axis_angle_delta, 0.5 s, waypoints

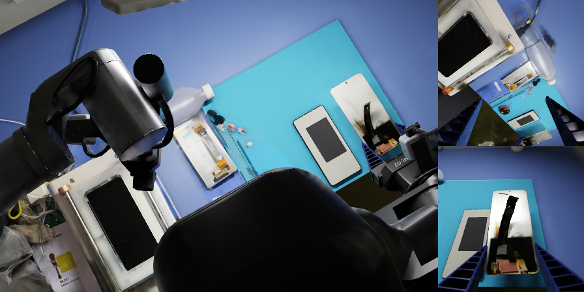R 141 -372 63, 82 2 -57, 2 -100 0, 72. L 311 8 222, 0 0 -100, 85 -53 0, 100. Camera 122 -6 1163, 14 -8 -99, -49 -87 0

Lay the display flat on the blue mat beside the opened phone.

right position: -0.7 -1.7 -2.5; rotation: -0.22 0.10 -0.97 1.1; gripper: 6.0
left position: 0.2 0.1 0.0; rotation: 0.44 -0.90 0.04 0.4; gripper: 10.0
